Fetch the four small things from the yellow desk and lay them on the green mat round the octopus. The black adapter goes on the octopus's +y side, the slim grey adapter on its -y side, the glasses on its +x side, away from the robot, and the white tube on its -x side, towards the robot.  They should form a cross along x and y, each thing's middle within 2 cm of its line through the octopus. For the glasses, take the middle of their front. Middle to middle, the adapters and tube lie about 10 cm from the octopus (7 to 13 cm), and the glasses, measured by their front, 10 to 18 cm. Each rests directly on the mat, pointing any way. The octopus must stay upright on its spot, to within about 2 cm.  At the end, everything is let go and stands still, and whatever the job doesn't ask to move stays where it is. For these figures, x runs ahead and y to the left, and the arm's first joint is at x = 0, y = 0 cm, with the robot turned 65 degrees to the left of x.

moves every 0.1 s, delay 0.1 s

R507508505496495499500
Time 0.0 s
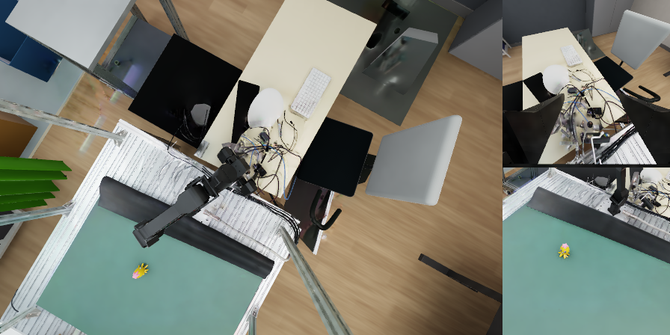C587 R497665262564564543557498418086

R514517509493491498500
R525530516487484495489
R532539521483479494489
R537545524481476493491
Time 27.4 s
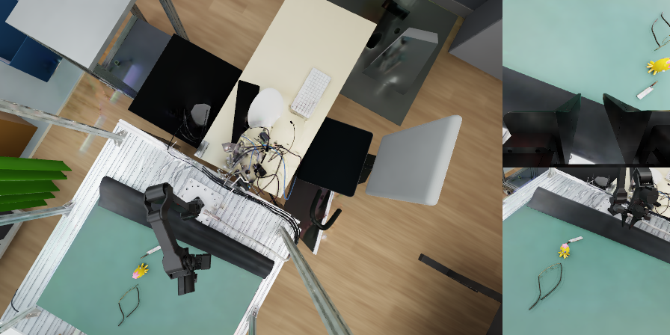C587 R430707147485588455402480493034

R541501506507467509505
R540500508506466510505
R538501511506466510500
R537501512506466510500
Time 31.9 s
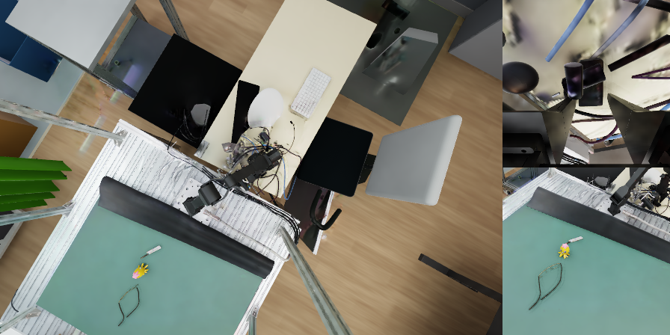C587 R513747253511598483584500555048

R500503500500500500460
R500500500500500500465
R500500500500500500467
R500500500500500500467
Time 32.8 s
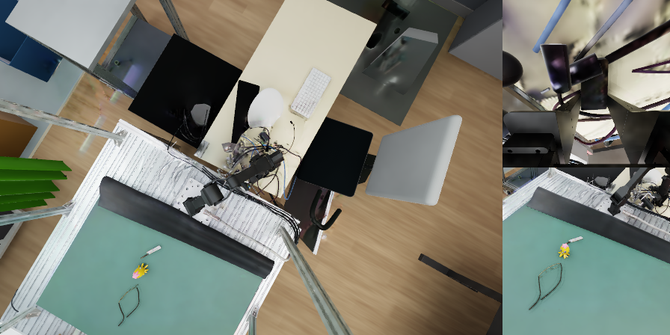C587 R517747252511598483584500554034

R516492512
R514486510
R507473505
R501462500
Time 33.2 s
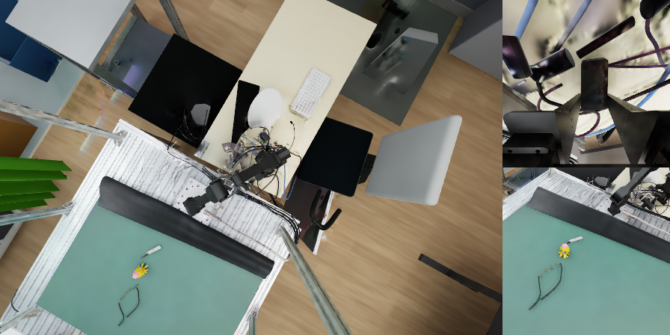C587 R524743256511598483584500555034

R495450492
R494440486
R492442477500504500490
R490447472500506500490
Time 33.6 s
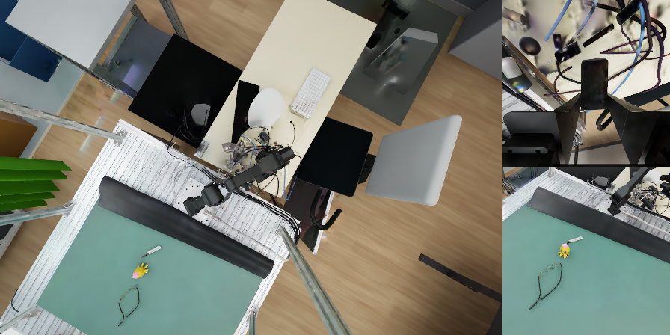C587 R523722253511598483584500554034

R491466473500507500490
R493480477500507500490
R497493488499504500490
R499498496
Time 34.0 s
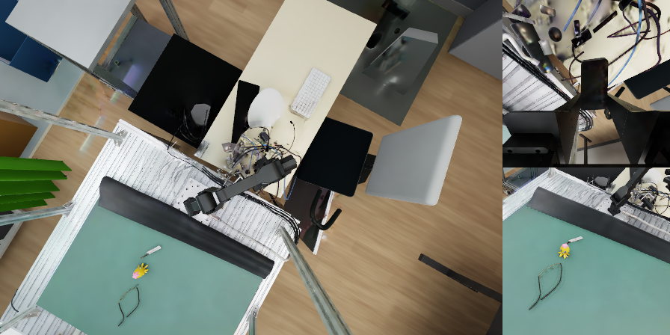C587 R520710243510598482589500546034

hold
hold
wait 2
R496500487500503500490
R492501476501506500490
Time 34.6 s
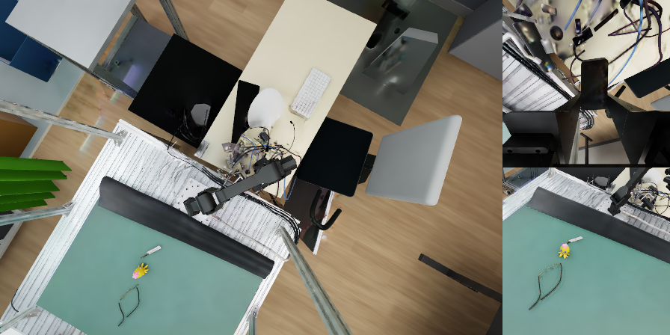C587 R520709242510598481589500546034

R483501456501512500490
R477501443501517500490
R470501432501523500490
R466501430501527499490
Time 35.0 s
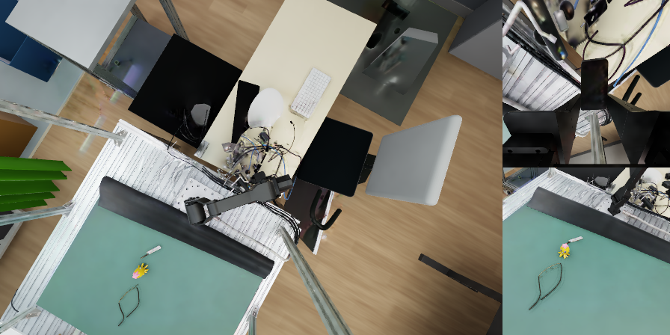C587 R511709220505598481597499524034

R462501431501531498490
R460501433501534498490
R459500438502535497490
R460500442502535497490
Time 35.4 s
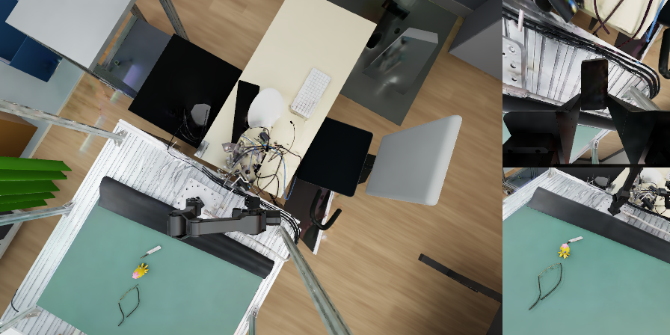C587 R495709193499598480597496478034

R461500449501535497490
R461500453500536497490
R460500456500536497490
R460500458501535497490
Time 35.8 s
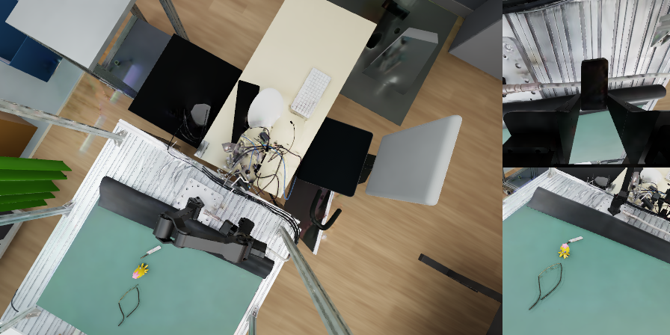C587 R479709174494598482575493434034

R460499461501535497490
R459499462500536497490
R458500464499535497490
R458500465499535497490
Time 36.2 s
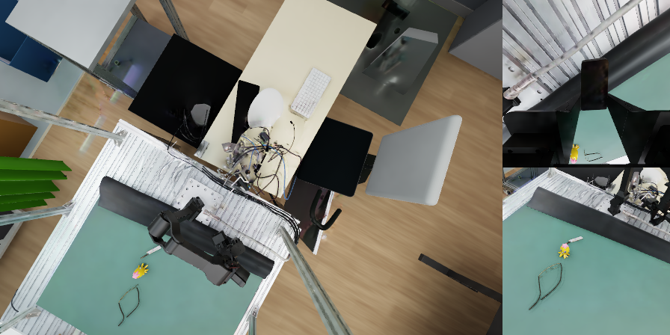C587 R463709159490599486534490406034

R457499466499535497490
R455498467499536498490
R452499468499536498490
R450499468499536497490
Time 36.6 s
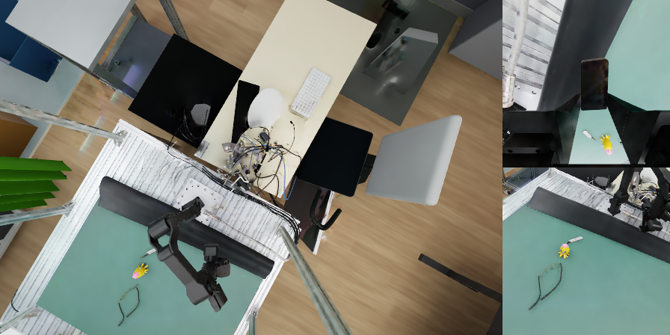C587 R445708145486599490484488402034

R448499468499535497490
R445498468498535498490
R438498468498535498490
R434498467498536498490
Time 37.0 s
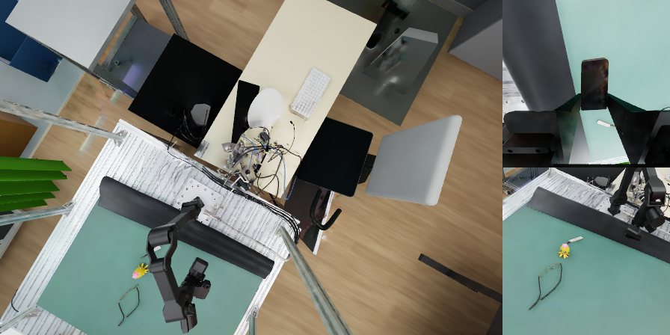C587 R423708132485599495439487422034

R429498469498534498490
R428498470498532499490
R426500472499528499490
R427501474499525499490
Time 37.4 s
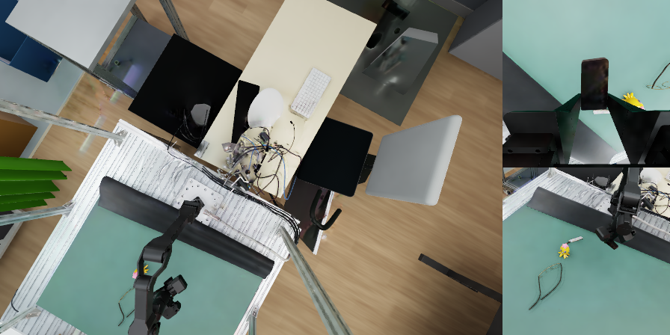C587 R397708122486599499413487452034

R435515480503519498490
R443530484506515497490
R464545491509509496490
R479552496511505495490
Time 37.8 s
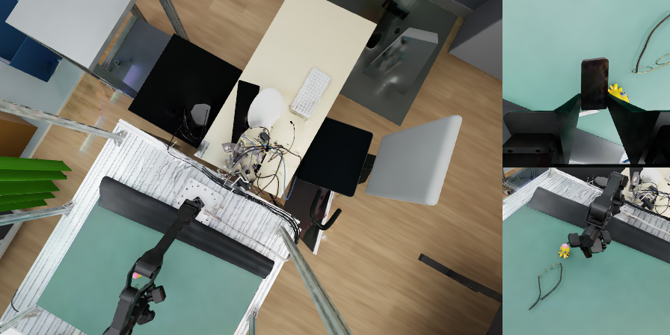C587 R371719114490599510403492477034

R493550499510501496490
R498543500507500497490
R500530502504500498490
R499521501
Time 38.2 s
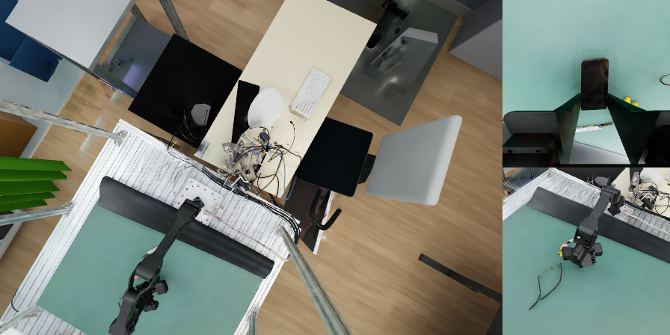C587 R369736114495598520403499477034

R500510500500500500518
R501503500500500500518
R500500500500500500517
R500500500
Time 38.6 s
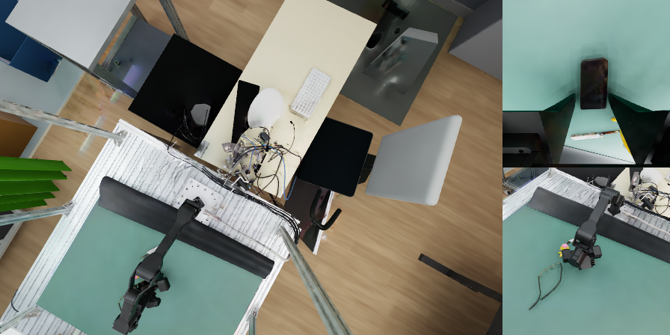C587 R369739114495598521403500477052

hold
hold
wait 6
R501489499
R501476497
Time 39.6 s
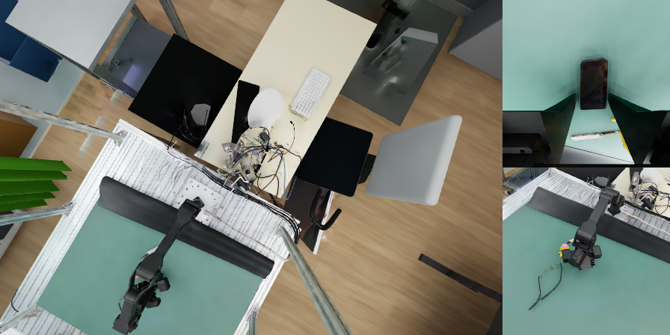C587 R369739114495598520403500477050

R506456504496500501500
R510443513493500503500
R524442519492496504500
R538445521492493504500
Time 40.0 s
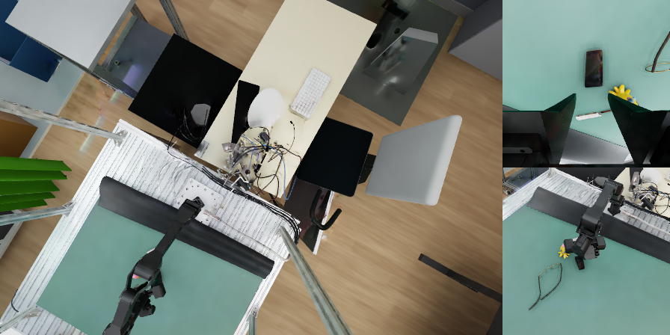C587 R373718118492599513403495476050

R558466520494488502500
R571483517496484501500
R578497518497481500505
R578500520497481500505
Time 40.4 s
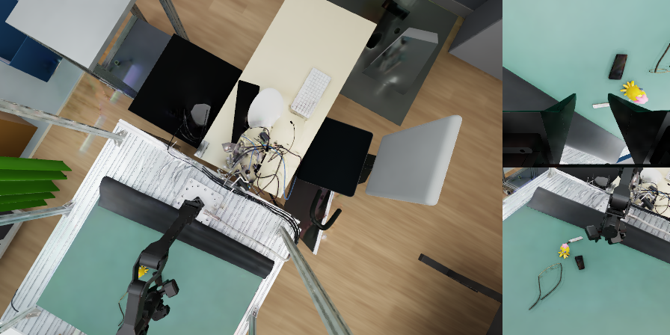C587 R400708125487599504410490457052

R577502524496481500505
R576502526496481499500
R574501531495481498505
R572500535494481497500
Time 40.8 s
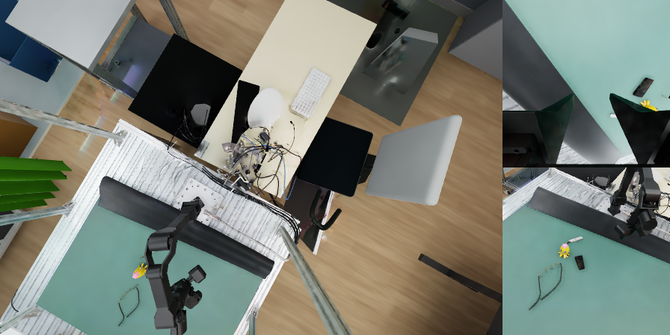C587 R430708135488599495425488435057

R570500540493480496500
R568501543494480495500
R565501549495479494505
R563500552495479492505
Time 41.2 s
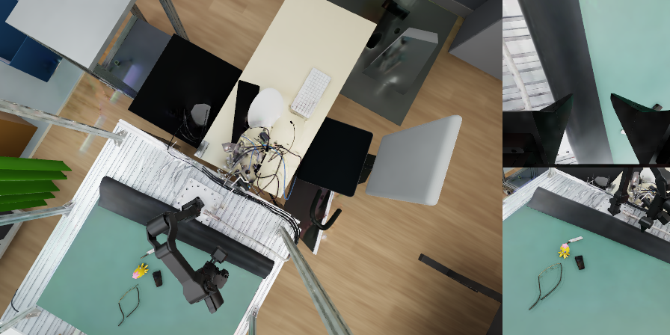C587 R454708150495599485442485420059

R558500558496479491505
R554500561497479490500
R548500565499479490505
R545500568500480490500
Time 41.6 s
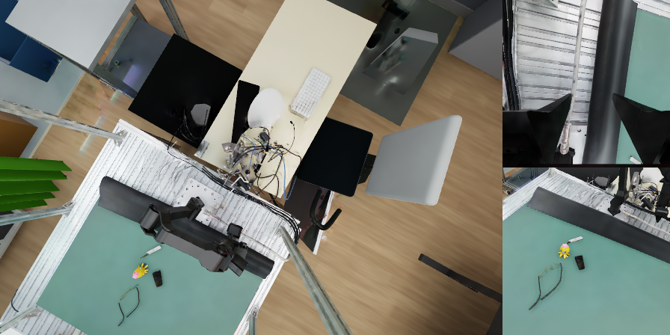C587 R477708173513597480467486407064

R540499571502480491500
R536499573503480491500
R530500576504480492505
R527500578504480493505
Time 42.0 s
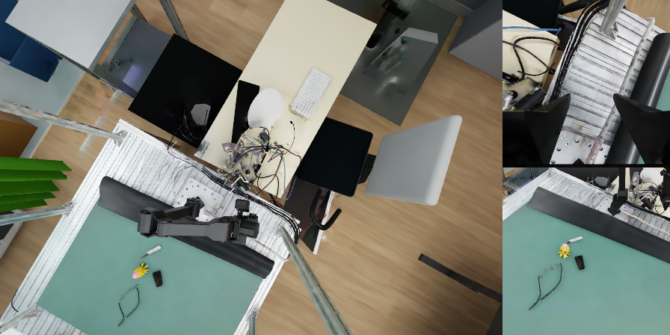C587 R494708205531594490496491400069

R522500578505481494505
R520499579506482495500
R516498580506483496500
R512498580505483497500
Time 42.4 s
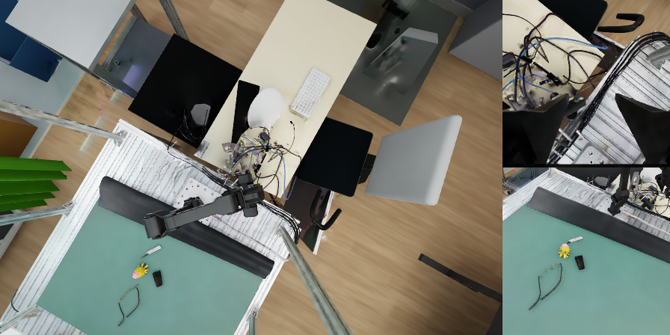C587 R502708232538592504518496402072

R509498580504484498500
R507498581504485498500
R505501580503486499506
R503505579503486499506
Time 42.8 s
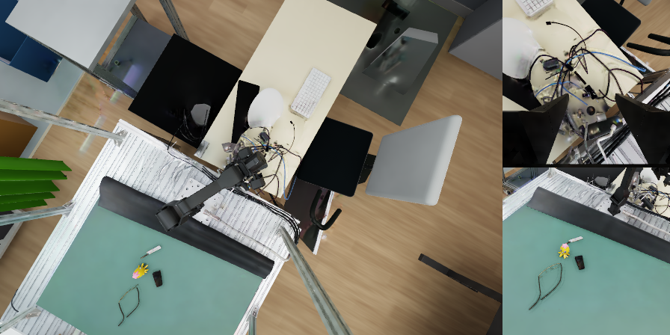C587 R506708269538591519542501409075

R505516573502488499500
R508527568501489500500
R511539554500493500500
R514546542501496500500
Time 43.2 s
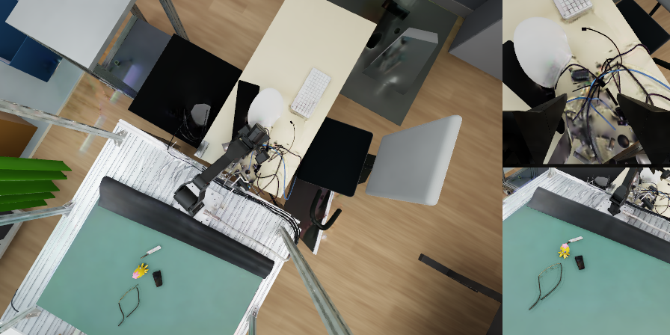C587 R508716293535590525554502416078

R512540524
R510529513
R505514505
R501504502
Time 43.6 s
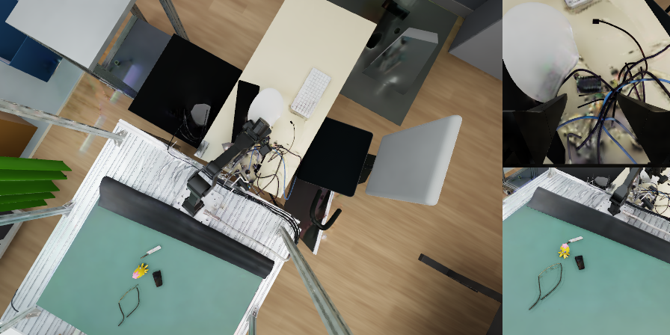C587 R512731301535590526556503417078

hold
hold
R502508503500499499500
R504517505
R505524506
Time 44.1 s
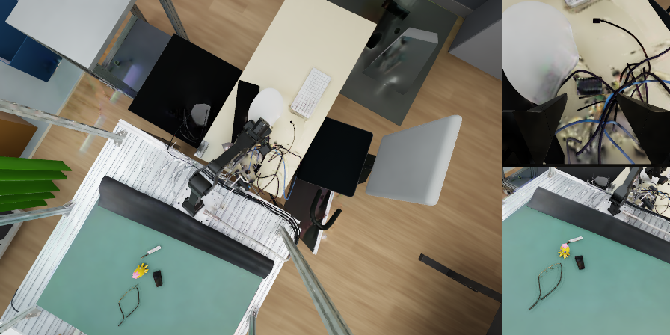C587 R513735303535590527556503417078

R505528506499499500500
R505524505
R505518504
R503514504
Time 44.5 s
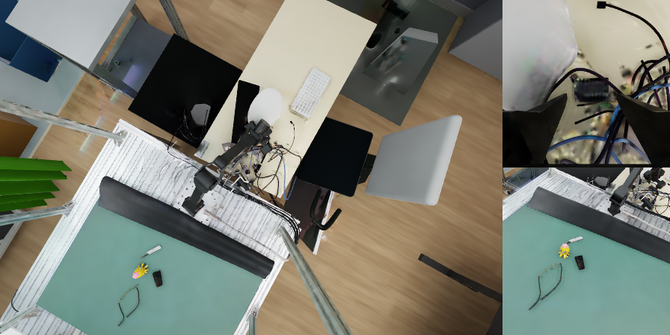C587 R515743304535590526557502418078

R503511503
R501507501500500500460
R501502501500500499460
R500501500500500500460
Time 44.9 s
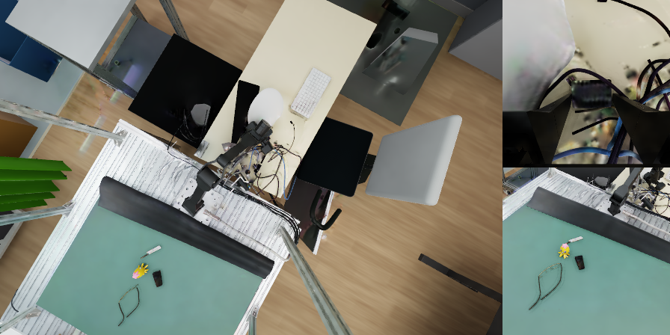C587 R516747305536590526557502418060

R499502499500499501460
R499502500500499500460
R499502499500500500460
R499490499
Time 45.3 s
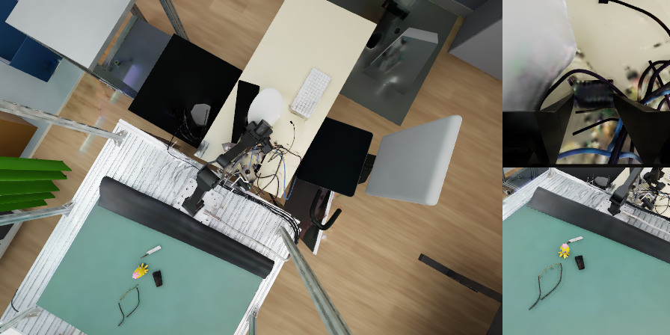C587 R516747305535589527557502418056

R499478500
R497460499
R495448500
R491437499
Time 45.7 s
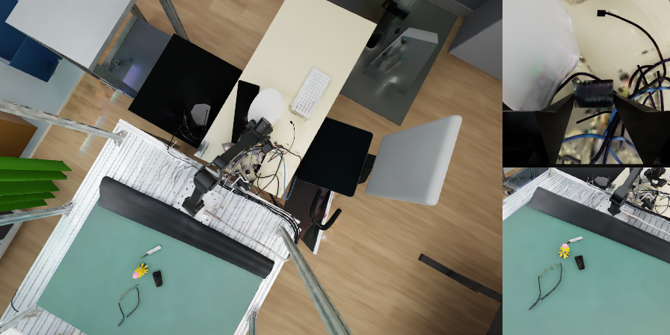C587 R515737305535590526557502418056

R488432499
R480433495500499500490
R472438490500497500490
R459456482500495500490
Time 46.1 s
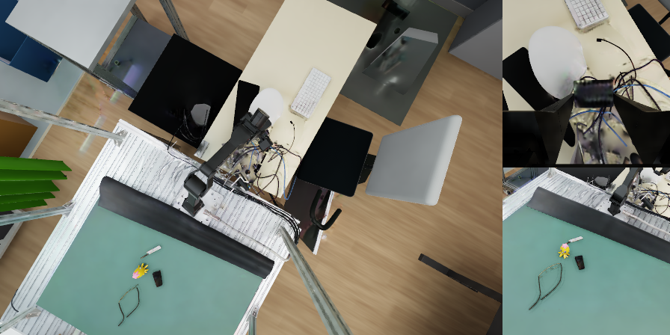C587 R509711304534590527558502419056

R451471476500493500490
R459487479500494500490
R470493485500495500490
R486497492
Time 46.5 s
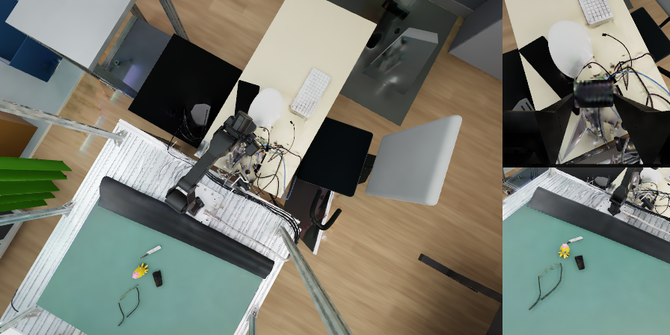C587 R493700297532590529564502423056

R496498498
hold
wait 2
R488499500501497500490
R477499500501495499490
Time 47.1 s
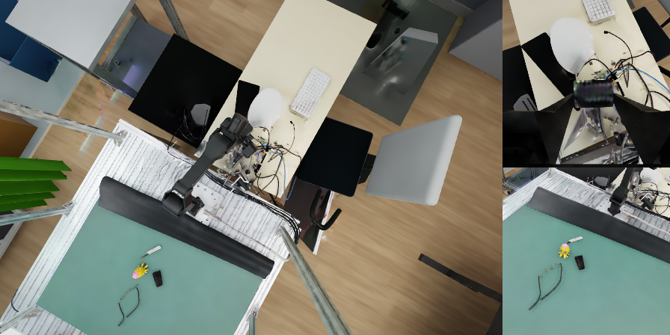C587 R489699295532590530566502425056

R456500500500489500490
R442501499500484500490
R429502496499479500490
R424502494498476500490
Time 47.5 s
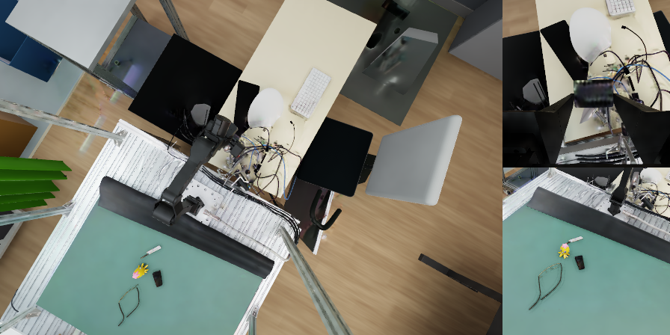C587 R467699295525590536580502440056

R423502490498472500490
R423502487498470500490
R425502483498468500490
R427501481498466499490
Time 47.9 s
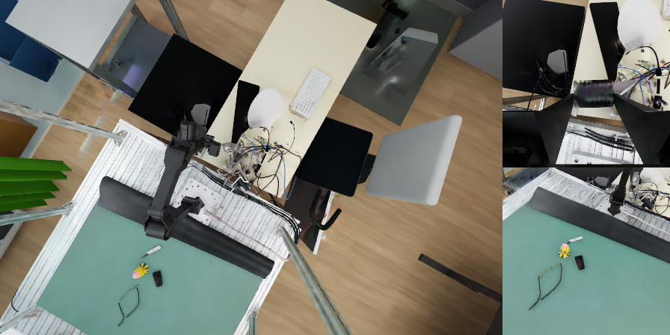C587 R436699290509591540597501477056

R433502477498465499490
R436502476497465499490
R441502474498466499490
R443502472498466500490
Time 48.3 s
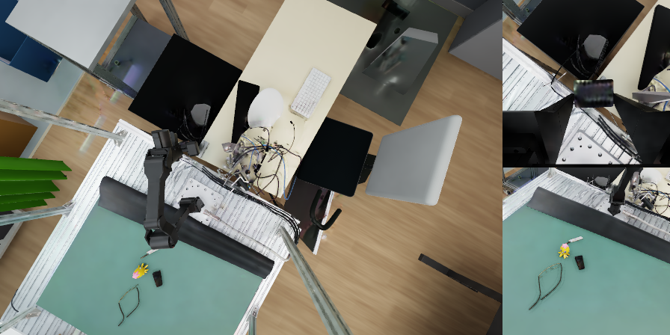C587 R410700280490592537597500525056

R447502470498466500490
R449501469499465499490
R452502467499466499490
R454502466499466500490
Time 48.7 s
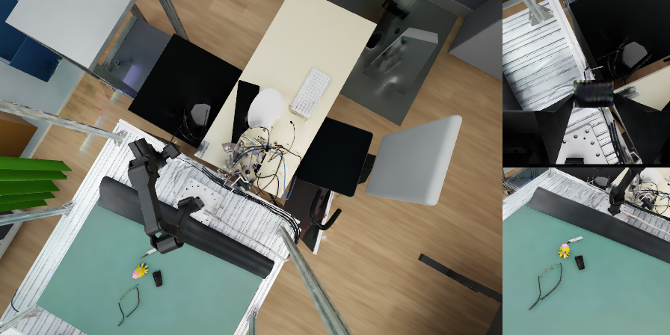C587 R390700268475593527574501567056

R456502463499466500490
R458501462500465500490
R460502460500465500490
R461501459500466501490
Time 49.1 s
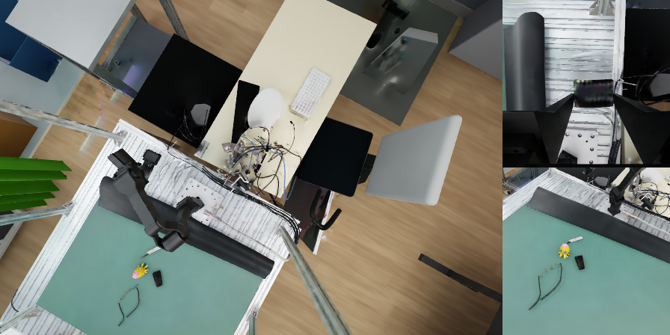C587 R373701253465593511534502594056

R463501457500466501490
R464500455500465501490
R465501452500465501490
R466500450499465501490
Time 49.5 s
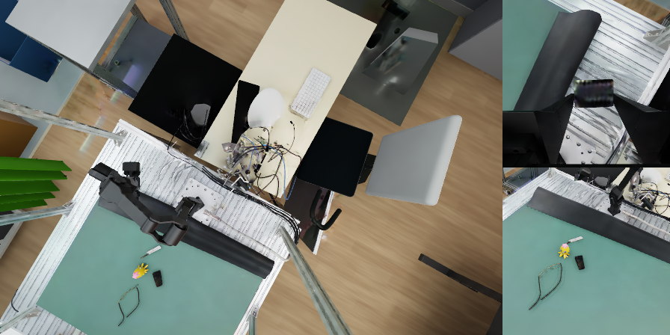C587 R360701238463593494492503600056

R468501447499466502490
R468500444499466503490
R469500439499465502490
R470499436499466502490
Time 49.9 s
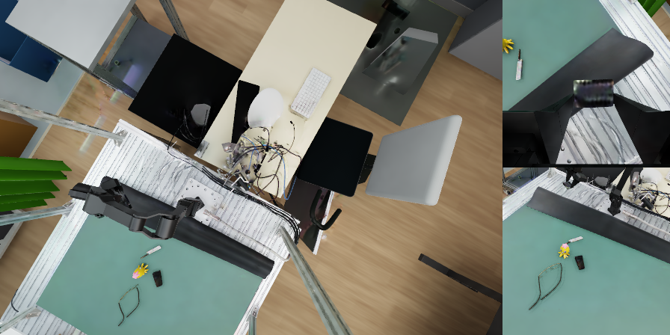C587 R347702216468591475447504585056

R472499431499466502490
R473500429499467502490
R475499426499469503490
R478499425499471502490
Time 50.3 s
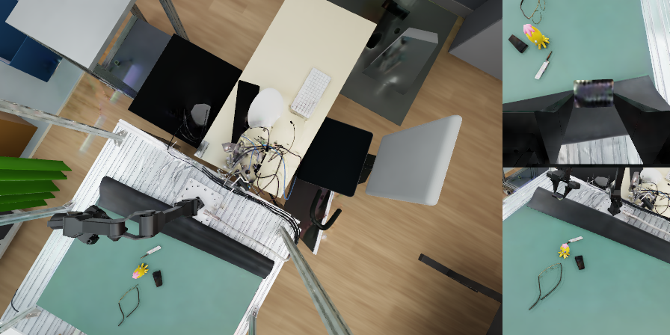C587 R335702185482590460411503546056

R480499426499474501490
R482499426499477501490
R486509430499481501490
R487517434499484501490
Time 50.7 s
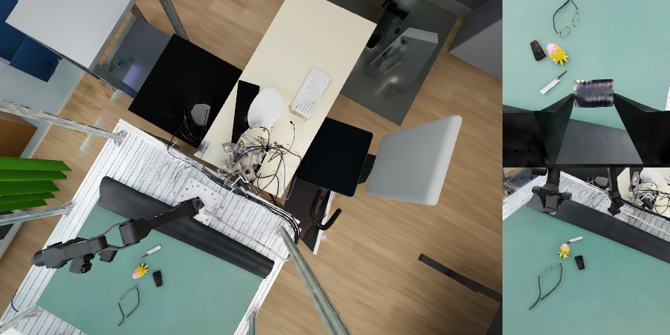C587 R328703159494589455402503519056

R491534449500488500490
R493543461500492501490
R495550478500497500490
R497552487
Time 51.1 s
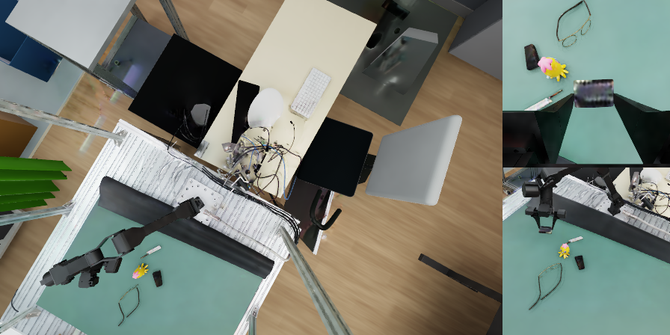C587 R325720139501589454400502503056

R498547494
R498541496
R499528497
R499520498
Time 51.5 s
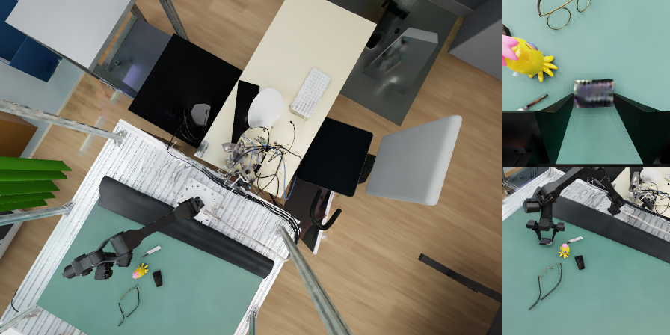C587 R325737138501589455400503503056

R500509499500500500517
R500503500499499500517
R500502500500500500517
hold
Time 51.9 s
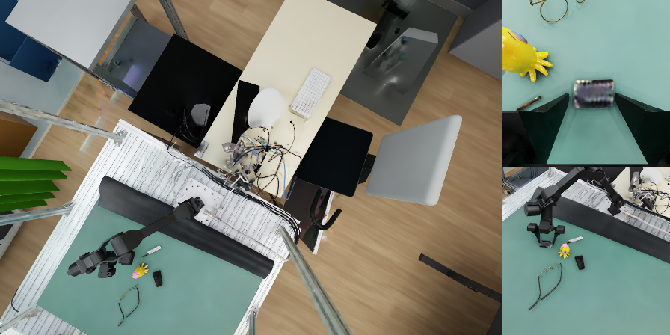C587 R325739137501589454400503503073

hold
hold
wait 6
R501491505
R501482509
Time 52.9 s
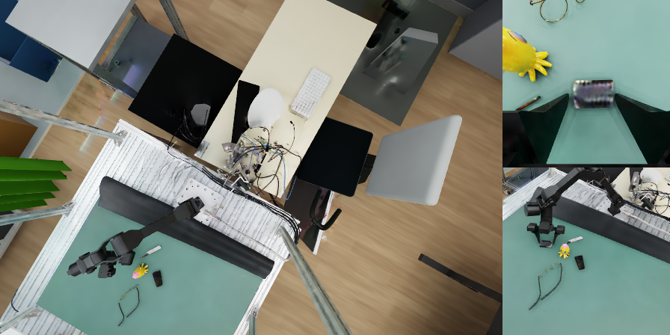C587 R325739137501589454400502503072

R505465512
R510452513
R514446512
R516447512
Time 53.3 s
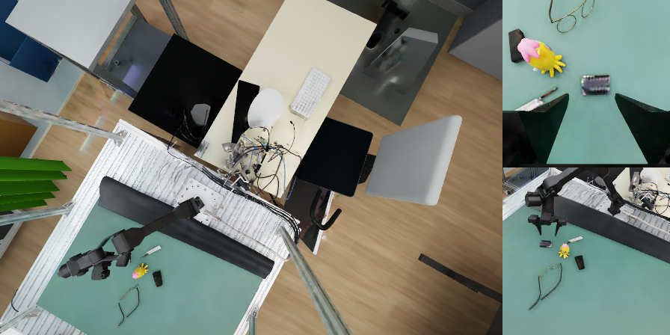C587 R328725142501589455400503504072

R513460509
R509471506
R504485502
R501493500
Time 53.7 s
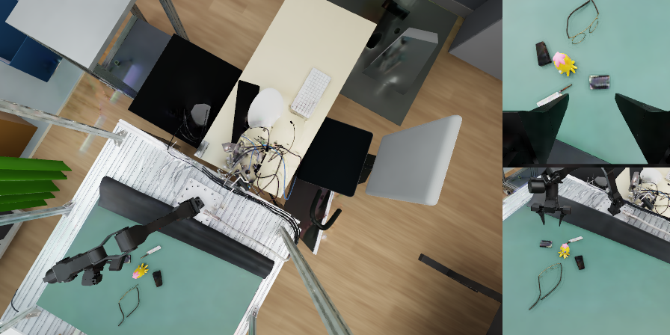C587 R332711145501589455400503504072

R500497499
R500498499
R500497499
R499497500
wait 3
